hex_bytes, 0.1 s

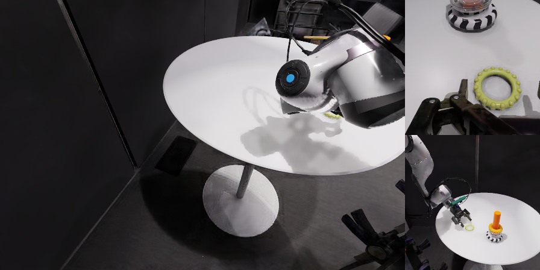R 415 378 484, 72 53 45, 54 0 -84, 82. Camera 415, 1 73 69, 100 -1 0

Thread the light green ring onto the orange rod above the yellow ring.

7F3800829800800800120
